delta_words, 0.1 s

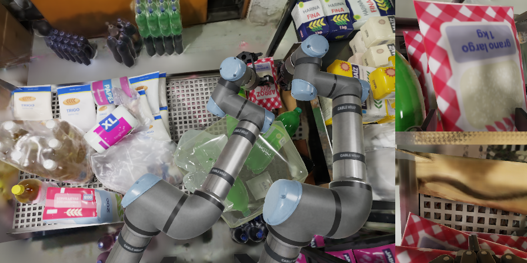R 343 970 516, -6 99 12, 16 13 -98, 0. L 255 964 494, 48 85 23, 87 -48 -5, 88. Camera 1082, 0 96 29, 100 0 0

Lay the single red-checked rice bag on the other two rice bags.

R left 3 down 16 near 1 tipnear 1 tipleft 1 L right 8 down 12 near 2 cw 1 close 1
